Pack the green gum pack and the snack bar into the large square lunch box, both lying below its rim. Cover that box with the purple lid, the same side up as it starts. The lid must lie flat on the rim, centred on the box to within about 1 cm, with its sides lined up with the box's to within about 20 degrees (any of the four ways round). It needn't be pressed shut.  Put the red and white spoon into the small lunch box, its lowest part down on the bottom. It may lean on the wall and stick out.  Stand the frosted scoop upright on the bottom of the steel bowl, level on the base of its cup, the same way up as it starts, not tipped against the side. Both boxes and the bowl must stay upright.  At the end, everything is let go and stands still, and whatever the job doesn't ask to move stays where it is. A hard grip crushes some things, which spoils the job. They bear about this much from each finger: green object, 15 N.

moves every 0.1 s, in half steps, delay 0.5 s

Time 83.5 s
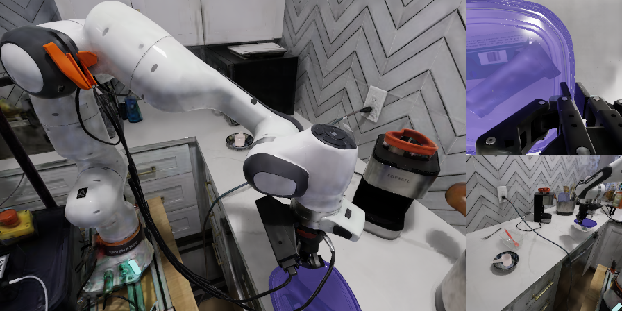C535 R534634326498600501481499598013e429522358

R505506497500498500519
R502502499500500500509
hold
R502496499
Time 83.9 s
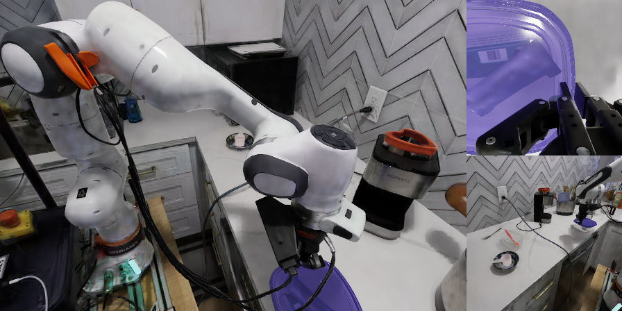C535 R535635325500600500481500598013e430522358

hold
hold
hold
hold
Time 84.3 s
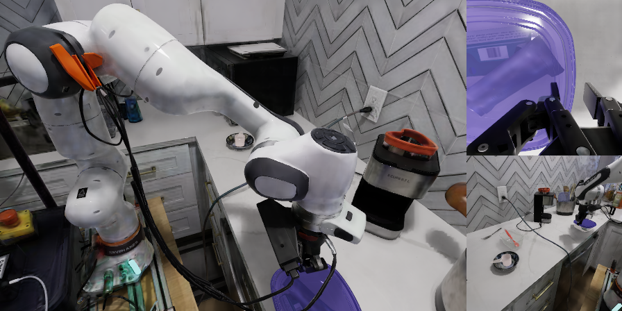C535 R536636325500600500481500598032e431523358

hold
R502476499
R500454500
R497412499
R489376501
R485376501
R481390499
R479432500497502506500
R479466500495502507500
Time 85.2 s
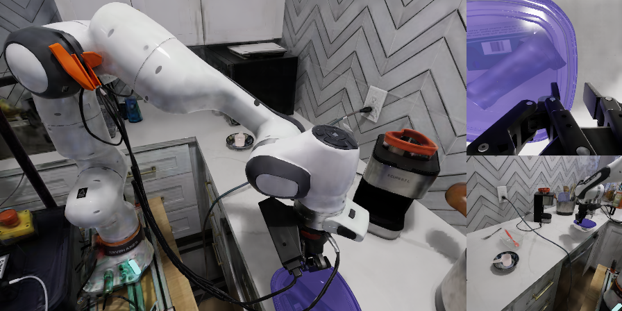C535 R538633325501600500481500598032e430522358

R481490499496502509500
R483500498494502510500
R483500498495502507500
R484500495495502507500
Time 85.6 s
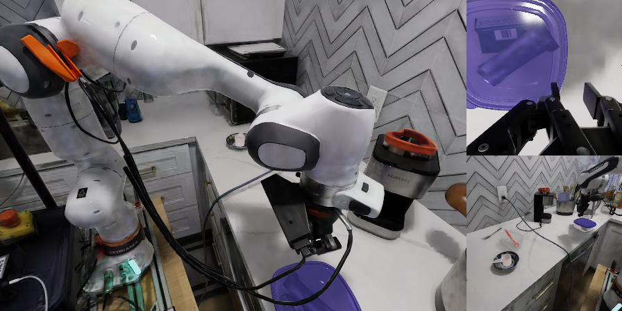C535 R539617325503600502480499598032e425521357

R487498498497502506500
R492496498
R496496497
hold
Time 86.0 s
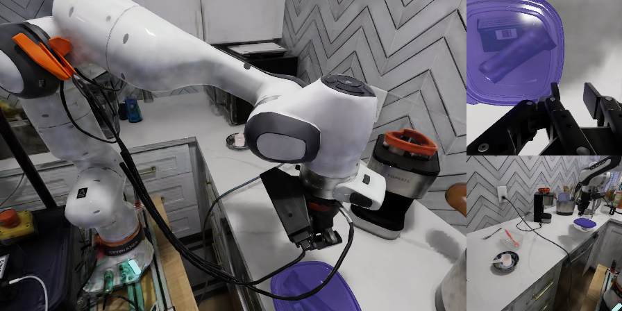C535 R538614325503600502480499598032e423521357

hold
hold
hold
hold
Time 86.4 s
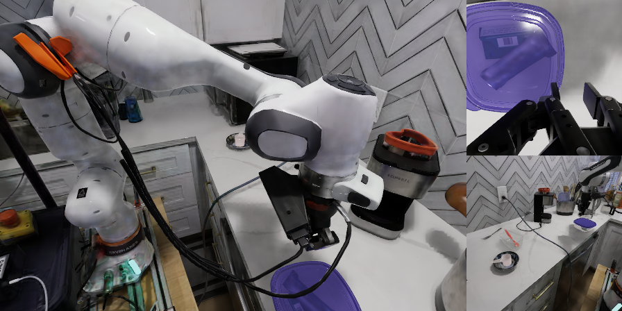C535 R536614325500600500481500598032e423521357

hold
hold
hold
hold
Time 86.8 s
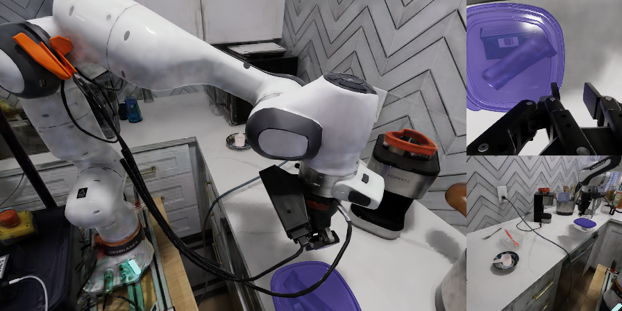C535 R536614325500600500481500598032e423521357

hold
hold
hold
hold
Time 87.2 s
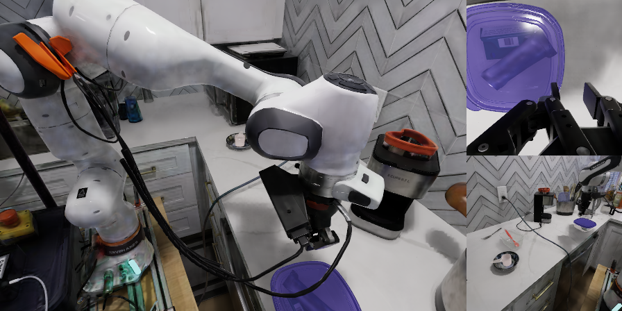C535 R536614325500600500481500598032e423521357

hold
hold
hold
hold
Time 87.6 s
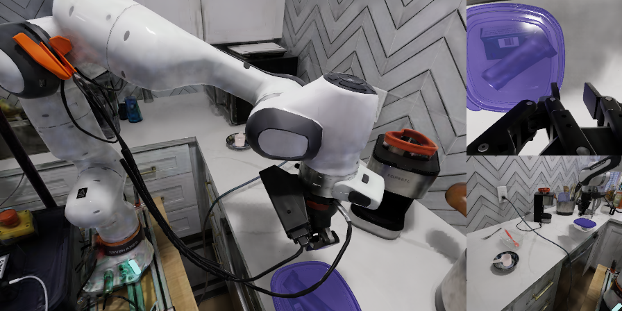C535 R536614325500600500481500598032e423521357

done
